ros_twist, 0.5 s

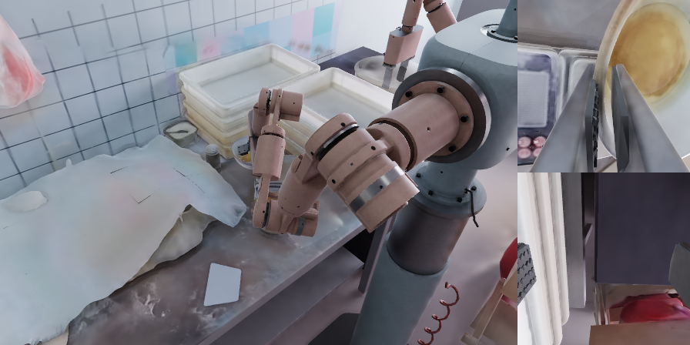R 428 -407 252, 1 1 -100, 4 -100 -1, 82. L 502 165 125, 34 -19 -92, 79 -47 39, 6. Camera -238 761 898, 59 -48 -65, -63 -77 0

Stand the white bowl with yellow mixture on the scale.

right_twist: {linear: {x: 0.000, y: 0.000, z: 0.000}, angular: {x: 0.00, y: 0.00, z: 0.00}}
right_gripper: {position: 0.082}
left_twist: {linear: {x: -0.067, y: -0.101, z: -0.020}, angular: {x: -0.01, y: 0.00, z: -0.70}}
left_gripper: {position: 0.000}
